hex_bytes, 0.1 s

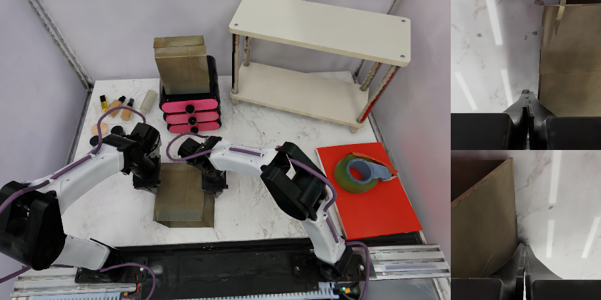R -50 843 331, 3 99 14, 100 -4 1, 0. L -236 789 322, 9 99 13, 100 -9 2, 0. Camera 858, -2 86 51, 100 2 0

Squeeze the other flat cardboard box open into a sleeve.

8068047EA82880180BFFF80280C8017F47FE7FCFFF
